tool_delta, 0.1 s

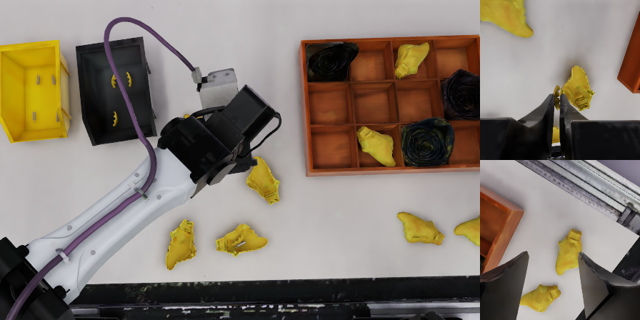R 464 757 62, 49 76 42, 52 14 -85, 59. L -7 769 158, 11 93 35, 98 -17 13, 7. Camera 863, 0 98 19, 100 0 0

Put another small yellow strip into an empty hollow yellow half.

R482513524494494498501 L487526498505502495493
